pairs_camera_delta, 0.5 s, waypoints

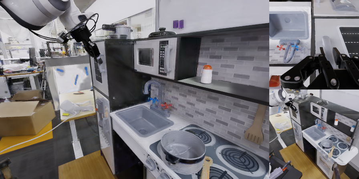R -173 -137 642, 41 76 51, -54 -24 80, 24. Camera 323, -2 -95 -30

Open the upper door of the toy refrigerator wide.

position x=-14 y=+3 z=-5 rotation rx=+0.1 ry=+3.2 rz=+1.4 grip=-24
